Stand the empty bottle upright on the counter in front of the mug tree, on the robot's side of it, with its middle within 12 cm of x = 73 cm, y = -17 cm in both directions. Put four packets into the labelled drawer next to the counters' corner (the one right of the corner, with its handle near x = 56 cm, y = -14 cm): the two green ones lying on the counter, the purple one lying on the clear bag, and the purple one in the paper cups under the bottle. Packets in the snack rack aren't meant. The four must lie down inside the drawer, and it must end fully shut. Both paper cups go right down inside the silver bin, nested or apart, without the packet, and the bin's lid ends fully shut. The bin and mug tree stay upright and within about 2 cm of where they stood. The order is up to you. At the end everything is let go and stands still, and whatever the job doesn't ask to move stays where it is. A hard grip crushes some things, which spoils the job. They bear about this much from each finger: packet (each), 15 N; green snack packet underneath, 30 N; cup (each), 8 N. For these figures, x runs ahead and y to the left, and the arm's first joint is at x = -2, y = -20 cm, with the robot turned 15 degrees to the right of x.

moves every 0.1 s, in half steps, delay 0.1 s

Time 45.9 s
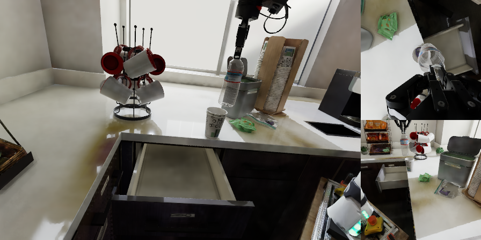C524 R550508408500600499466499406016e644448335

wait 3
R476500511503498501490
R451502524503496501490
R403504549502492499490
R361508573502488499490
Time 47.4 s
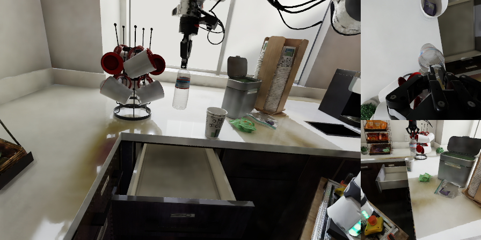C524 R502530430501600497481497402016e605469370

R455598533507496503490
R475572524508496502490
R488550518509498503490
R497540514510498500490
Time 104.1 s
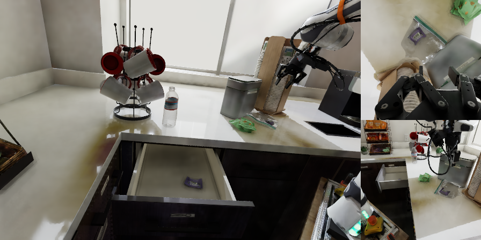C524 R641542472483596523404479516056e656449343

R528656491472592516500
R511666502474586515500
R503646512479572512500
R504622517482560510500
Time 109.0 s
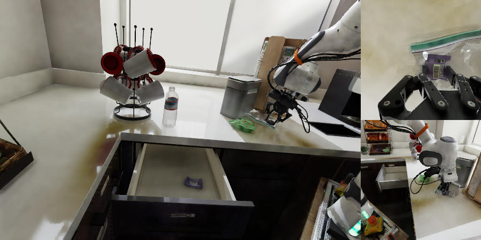C524 R640591473486597518440477576045e641456369

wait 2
R501482497
R501466497
R501438497
R498412494
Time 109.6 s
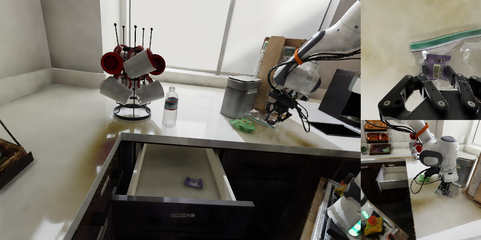C524 R640589473486597518440477577045e642455368

R498398489
R498394487
R499420484
R500450483
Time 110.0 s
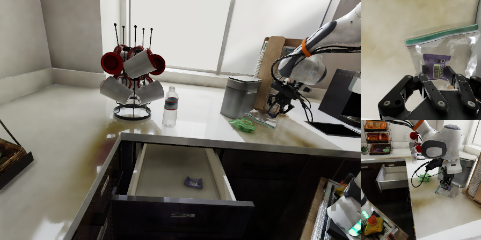C524 R640576474485597518440476576045e645453362

R502476482
R503492483
R503496483
R501496487
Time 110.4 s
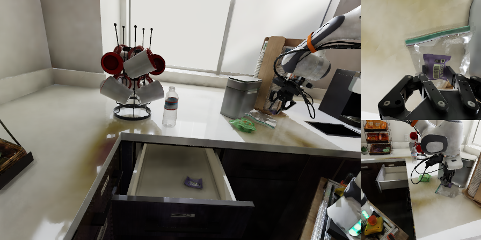C524 R640574474486597518440477577045e647452359

R500494490
R500492493
R501494494
R501496497
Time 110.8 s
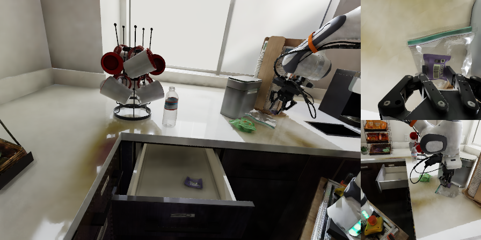C524 R640573472486597517440478577045e647451359

hold
hold
hold
hold
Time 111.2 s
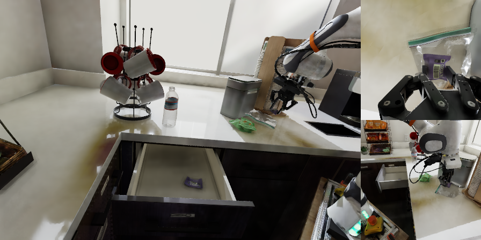C524 R640573472486597517440478577045e647451357

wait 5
R478500489
R453496474
R410490446
R371482421
R342474400
R327470388507500503500
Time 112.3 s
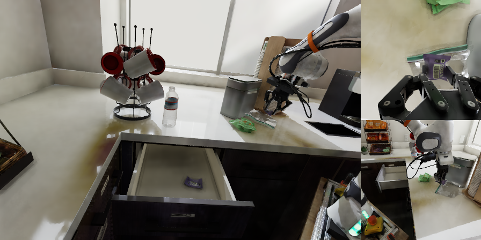C524 R624573463487598515439481577045e648450353

R328472383507498503500
R330478381507498503500
R334486381504484499500
R336492384502470496500
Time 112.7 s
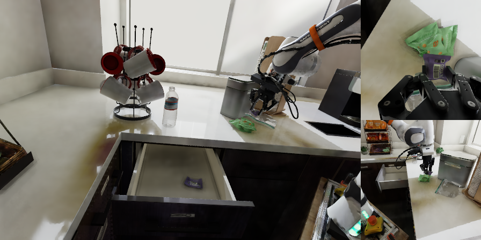C524 R596570445487598514436481575045e648448344

R337500386500458493500
R339506385499454491500
R339510385497452488500
R337514389497450488500
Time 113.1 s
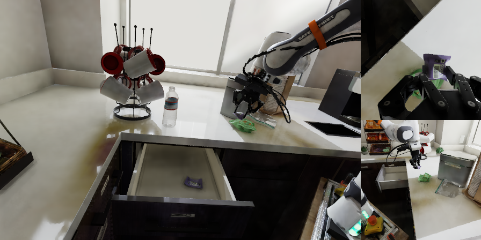C524 R571570426488599511420483558045e645448341

R331516395494450487500
R326520398493450486500
R323524400493450486500
R319526401493448486500
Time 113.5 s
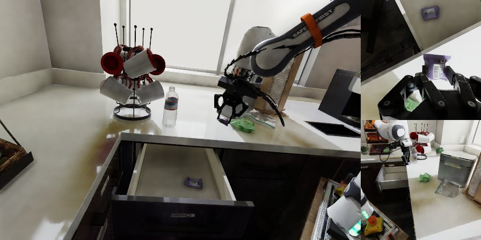C524 R547571408491599507407489535045e637449343

R316532400493448486500
R314536402493446486500
R319564413491450487500
R327590424491454487500
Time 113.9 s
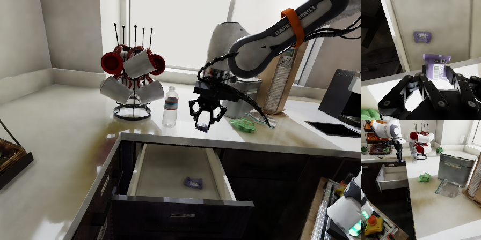C524 R522574390497600504401496510045e623454349

R355630451492468491500
R378662474493480493500
R403682493493490497500
R416688504496496501500
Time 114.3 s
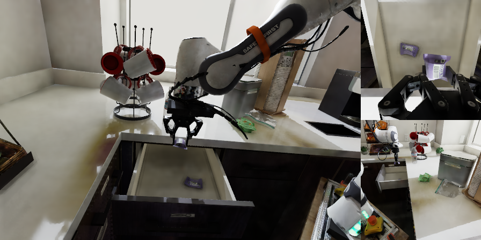C524 R506592383502600501400502497045e605465356

R435680508
R447668507
R459642504
R466618504
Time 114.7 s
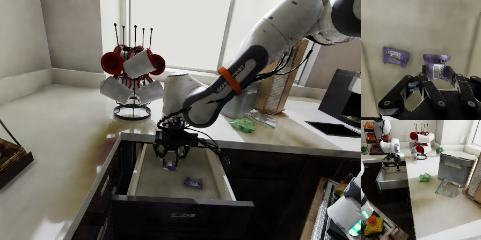C524 R502618383503600500400503496045e591478362

R471592503
R473576504
R475550502
R478530503
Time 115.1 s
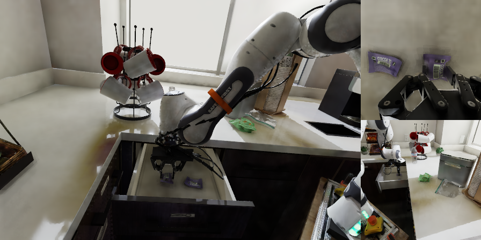C524 R501629383503600499400503496045e586486363

R479516502502500506512
R481508501502500506512
R483508500501502504511
R486508500
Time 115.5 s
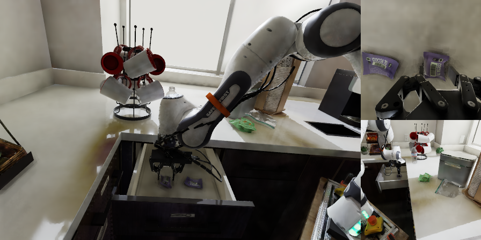C524 R500630384502600500400502496057e585487364

R488510501
R491510501
R494508499
R497504499
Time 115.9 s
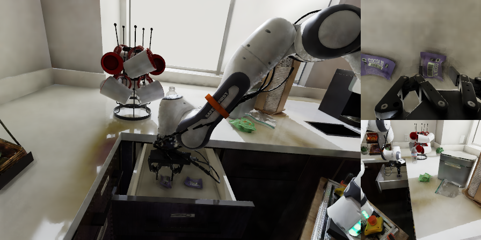C524 R498632384500600500400500496057e584488364

hold
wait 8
R503472498
R503444498
R503392498
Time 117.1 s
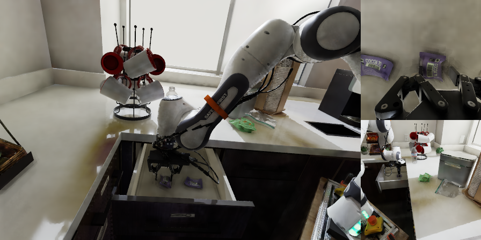C524 R497631384500600500400500497057e585487363

R507346495
R517310493
R529290490
R563296503498498497533
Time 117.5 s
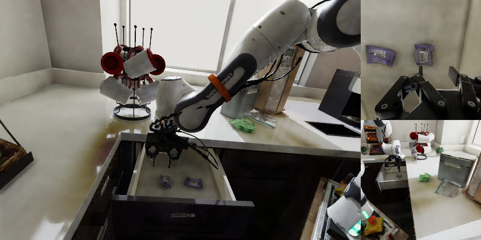C524 R494608386499600501400499499057e592477360

R592312517496498498533
R636356543497506502530
R668396565498512504521
R692438579499516506512
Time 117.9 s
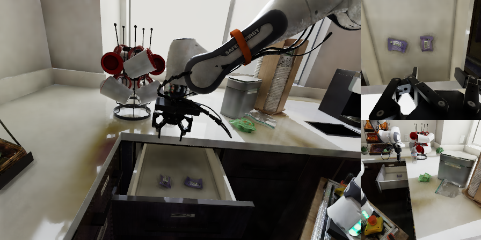C524 R504583392497600502400497504085e606463356

R700464584500518507500
R698476580501518512500
R693480577501516512500
R689478574502516513500
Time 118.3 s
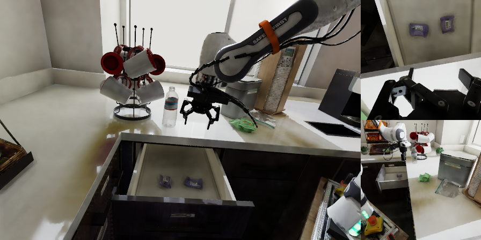C524 R531579408495600503402494517089e623454353

R684474575502516513500
R683472576503516515500
R678472577503516515500
R677474578505516514500
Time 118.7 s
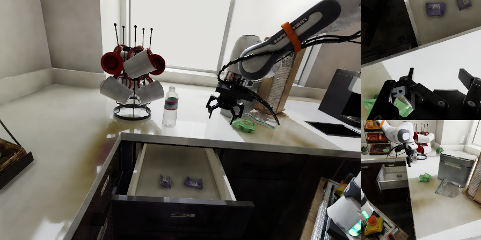C524 R558576422490599504405489529089e636450349

R674474577505516514500
R668476576505516514500
R663476575503516512500
R634480561505512511500
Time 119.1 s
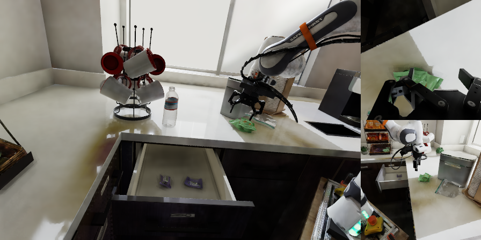C524 R584573436485599507410484540089e646449345

R609484549504508509500
R562490523503502508500
R529494507
R508498497
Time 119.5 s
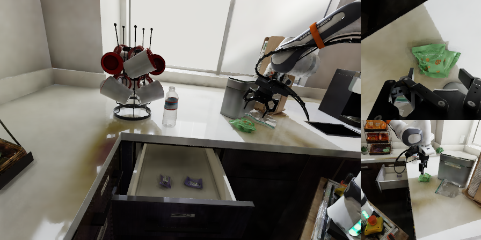C524 R597571443482598509413480546089e650448344

R500498493503494501500
R500498493503494501500
R501498494
R502496496
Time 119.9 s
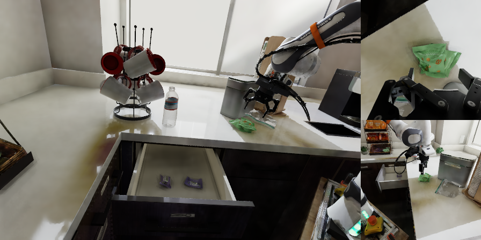C524 R597572443482598509412480544089e650448343

R504496499
R504498499
hold
hold
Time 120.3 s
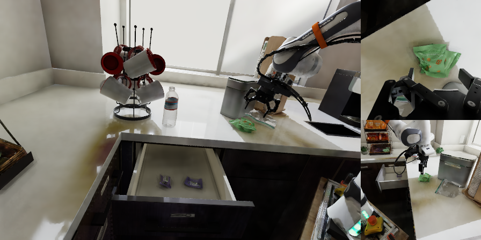C524 R597571442482598509412479543089e650448342

hold
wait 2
R496522505
R492542510
R486564512
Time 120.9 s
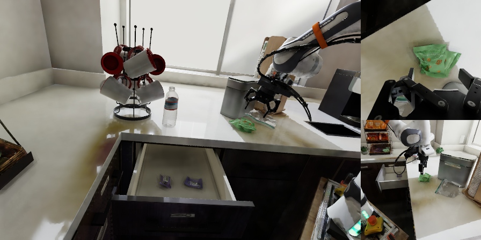C524 R597572442481598510413478543089e650448344

R483582514
R480586516
R480584516
R483572514
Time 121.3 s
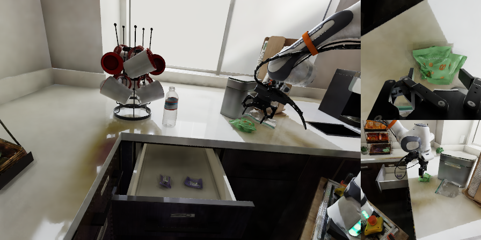C524 R596582443481598510413478544089e645449349

R486560515
R489540515
R489524515
R489512515
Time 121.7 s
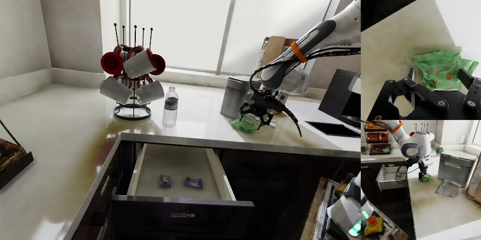C524 R595589443481598509413479544089e640450354

R487506513
R489504512
R491506511
R496506508
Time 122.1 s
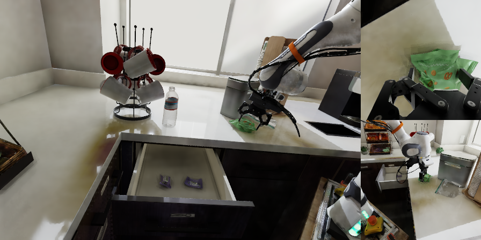C524 R594589444481598510412479543089e639451355

R501506504
R503504501
hold
hold
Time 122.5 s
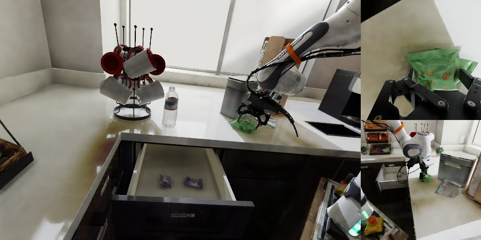C524 R594590445482598510412480543089e638451356

R502498499
R501498497
R501498497
R501498497
R501498497
R501498497
R501498497
R501496497498500501481
R501496497498500501481
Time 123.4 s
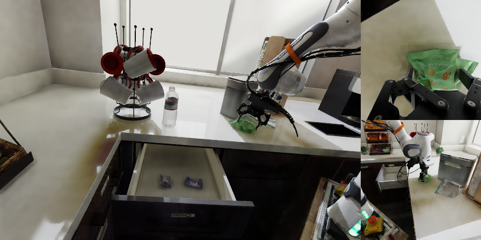C524 R594590445482598510412480543087e638451356

R501496497498500501484
R504504492497500499494
R508510490
R506510491
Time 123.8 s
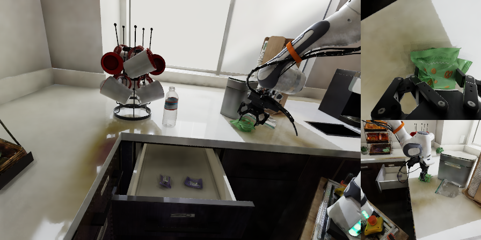C524 R593589446481598510413479543071e639451356

R506492491
R504474492
R504446492
R503418498
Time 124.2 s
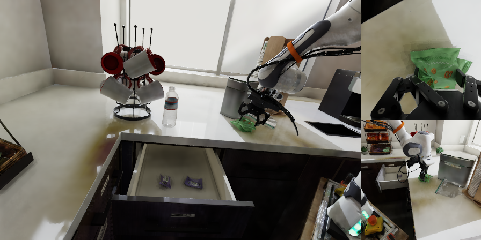C524 R594588444481598508412480543071e640451354

R501398504
R498386508506504501500
R500410510506504501500
R501438509506504501500
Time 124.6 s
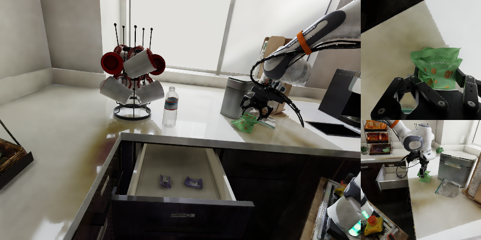C524 R594577443481598506411480541071e645449349

R502462511506506498500
R503478512505506497500
R502484511505506497500
R502484511505506497500
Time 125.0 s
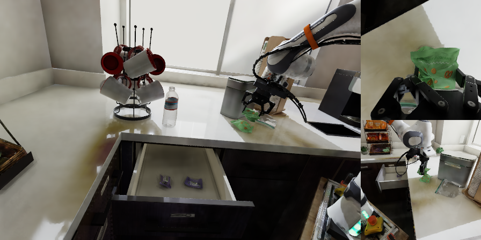C524 R594574443480598507411479542071e647449346

R500484510503506498500
R498484508
R497488507
R498494504
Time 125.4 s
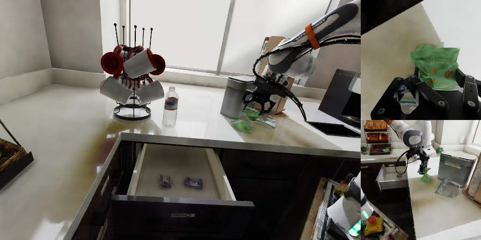C524 R594572444481598509412479543071e648449346

hold
hold
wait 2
R485498481
R468496464
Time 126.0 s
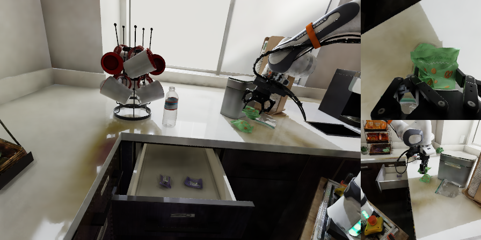C524 R594572444481598509412479544071e648448345

R439490425
R417486392
R398490361501488497500
R391494344500478493500
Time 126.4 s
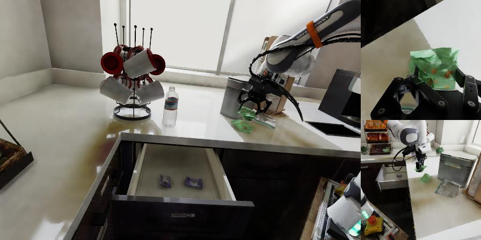C524 R582571434483598508412481543071e648448342

R390502338499470491500
R391506340498468489500
R392510346497468488500
R392512349497468488500
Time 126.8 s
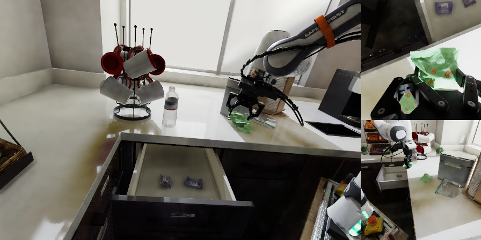C524 R564571410488599505405487528071e648448336

R390514353497468488500
R385514356497468488500
R381526358495466486500
R378540360494466485500
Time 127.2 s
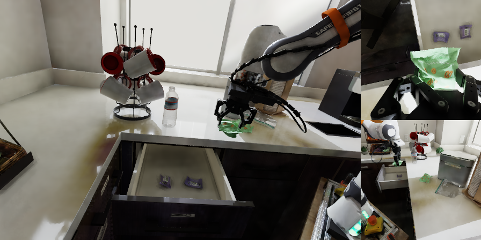C524 R549572386493600503401493511071e643448336

R390572374494470485500
R401600386494476487500
R427634411493486490500
R444658432495492496500
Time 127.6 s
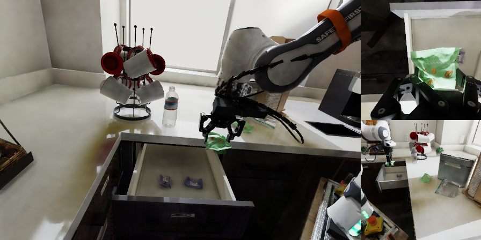C524 R536581368500600502400500498071e631450340

R460676452
R473682460
R479678469
R483674475
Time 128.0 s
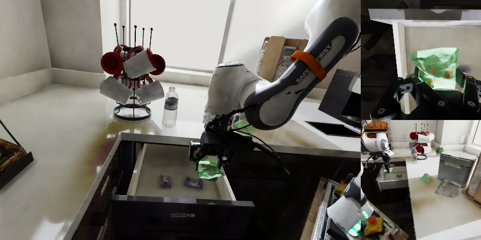C524 R533605361501600501400501496071e615457349

R484650484
R483630490
R482606495
R482588498
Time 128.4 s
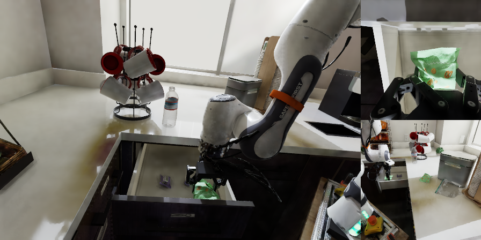C524 R533624360502600500400502497071e601466355

R484558499
R486536497
R489520498501500504518
R489512498501500504518
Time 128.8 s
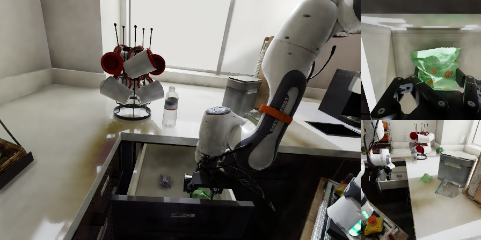C524 R532630360502600499400502497073e596471356

R492510498502498503516
R496510498501498502507
R498510497
R499508498
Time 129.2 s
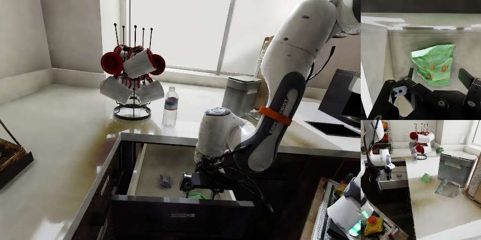C524 R531631359501600500400501496089e595471355

hold
hold
hold
hold
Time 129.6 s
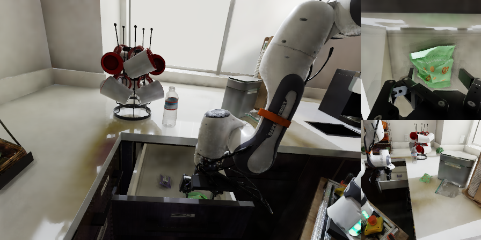C524 R531631360500600500400500496089e595471355

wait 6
R502472499
R502446499
R502394499
R509350499
R521312505
R535292512
